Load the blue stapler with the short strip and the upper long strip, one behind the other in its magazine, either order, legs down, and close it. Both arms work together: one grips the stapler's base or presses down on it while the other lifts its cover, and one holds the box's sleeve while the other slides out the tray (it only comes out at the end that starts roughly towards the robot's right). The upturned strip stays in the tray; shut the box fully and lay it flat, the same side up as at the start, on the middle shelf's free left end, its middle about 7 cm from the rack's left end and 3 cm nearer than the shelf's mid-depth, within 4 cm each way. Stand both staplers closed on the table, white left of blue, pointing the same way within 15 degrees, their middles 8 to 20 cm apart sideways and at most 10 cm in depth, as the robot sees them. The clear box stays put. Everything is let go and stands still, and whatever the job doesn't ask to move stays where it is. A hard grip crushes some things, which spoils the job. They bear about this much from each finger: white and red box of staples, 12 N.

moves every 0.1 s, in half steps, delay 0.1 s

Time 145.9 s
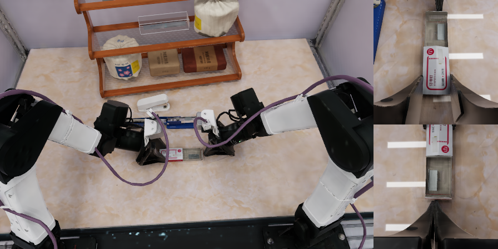C556 R511684349418557493494504600000 L486684349591540505506498400038

R481492507
R485494507
R487496507
R489492507
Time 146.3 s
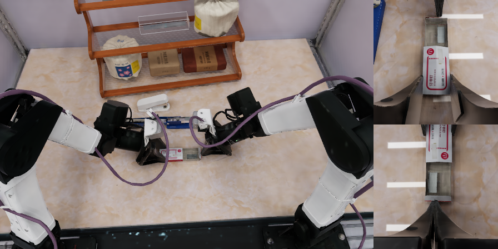C556 R509683349418557493494504600000 L486684349591540505506498400038

R491486507
R494480506
R496476504
R498480500
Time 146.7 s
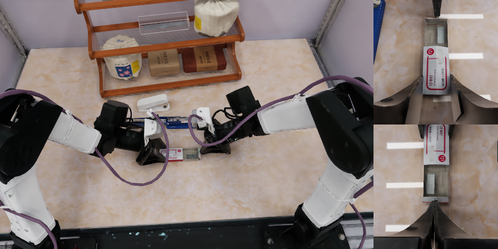C556 R509683350418557493495504600000 L486684349591540505506498400038

R498480500
R498482502
R498484502
R498484504506502500500
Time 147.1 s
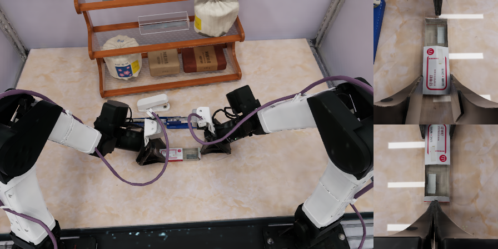C556 R509682350418557493495505600000 L486684349591540505506498400038

R496484504506502500500
R496486502
R498492500
hold
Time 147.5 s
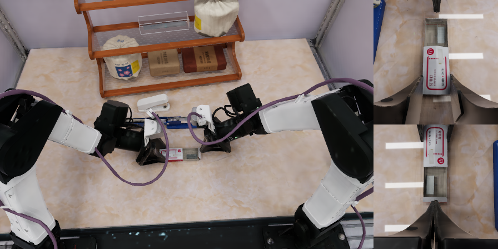C556 R508680350418557495495502600000 L486684349591540505506498400038

R502504498
R500504498
R500504498
R500504498
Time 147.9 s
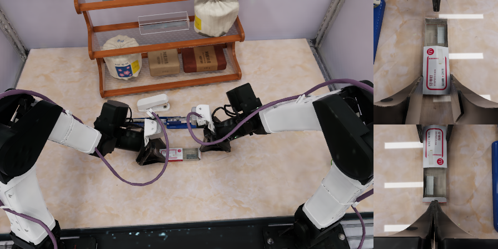C556 R508680350418557495496502600000 L486684349591540505506498400038

R500504498
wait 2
R500504498
R502504498
R502504496
R502504496
R502504496
R502504496
R502504496
R502504496
R502504496
R496504496
R492504495
R488506497
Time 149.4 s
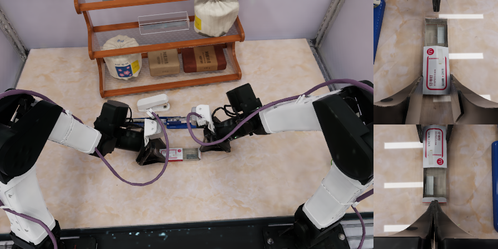C556 R508680350418557495495502600000 L486684349591540505506498400038

R486510497
R488512499
R488514501
R490514501
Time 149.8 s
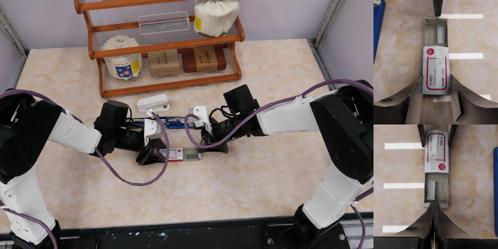C556 R506680350418557494494501600000 L486684349591540505506498400038

R488512503
R490512503
R490512503
R494510504
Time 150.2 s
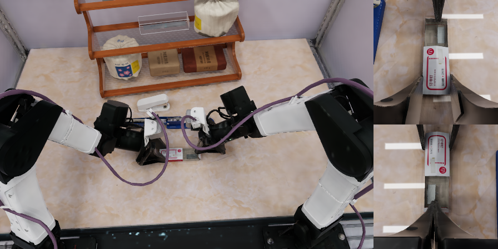C556 R504681350418557494494502600000 L486684349591540505506498400038

R496510504
R498508504
R498508502
R498508502
